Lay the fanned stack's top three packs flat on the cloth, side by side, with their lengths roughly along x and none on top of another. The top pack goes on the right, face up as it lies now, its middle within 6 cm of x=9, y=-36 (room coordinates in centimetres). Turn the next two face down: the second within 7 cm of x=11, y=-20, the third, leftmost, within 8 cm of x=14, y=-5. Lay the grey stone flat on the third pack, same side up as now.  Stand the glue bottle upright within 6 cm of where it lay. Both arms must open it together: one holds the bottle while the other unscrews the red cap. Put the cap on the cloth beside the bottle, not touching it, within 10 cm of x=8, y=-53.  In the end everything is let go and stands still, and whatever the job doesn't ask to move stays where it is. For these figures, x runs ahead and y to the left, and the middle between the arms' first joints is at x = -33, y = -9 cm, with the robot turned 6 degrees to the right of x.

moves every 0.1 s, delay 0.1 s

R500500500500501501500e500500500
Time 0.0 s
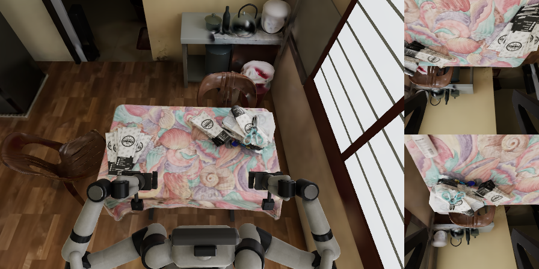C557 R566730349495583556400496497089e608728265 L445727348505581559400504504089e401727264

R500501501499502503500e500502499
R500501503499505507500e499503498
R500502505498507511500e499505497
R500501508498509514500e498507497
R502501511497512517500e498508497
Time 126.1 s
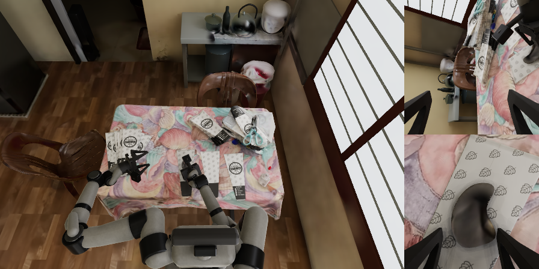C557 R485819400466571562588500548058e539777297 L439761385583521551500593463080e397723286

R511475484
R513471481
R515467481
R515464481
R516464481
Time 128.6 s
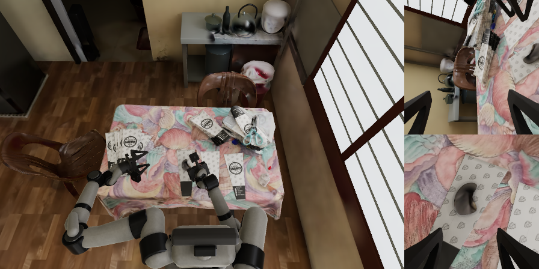C557 R494797390465571561588501548058e546779293 L439761385583521551500593463080e397723286

hold
hold
hold
hold
hold
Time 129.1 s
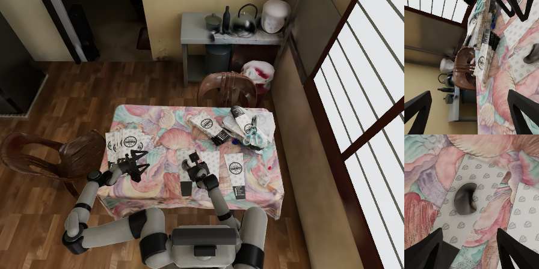C557 R494797390465571561588501548058e546779293 L439761385583521551500593463080e397723286

done
